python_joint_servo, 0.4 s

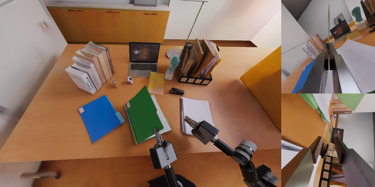R joints 113 -82 -110 -116 9 58 -82, 603 -177 108, 91 35 -24, 22 8 97, 25. L joints -87 -109 158 -96 95 64 -33, 584 60 159, 100 -2 9, 3 -82 -57, 1. Torso joints 498. Base. Camera 483 207 745, 52 -19 -83, -28 -96 4
right.servo_j([1.968, -1.439, -1.928, -2.030, 0.163, 1.014, -1.427])
right.gripper.move(0.025)
left.servo_j([-1.520, -1.903, 2.760, -1.680, 1.658, 1.111, -0.569])
left.gripper.move(0.001)
torso.move(0.498)
base.move(0.000, 0.000, 0.000)

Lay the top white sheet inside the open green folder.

left.servo_j([-1.505, -1.919, 2.744, -1.625, 1.684, 1.086, -0.486])
left.gripper.move(0.000)
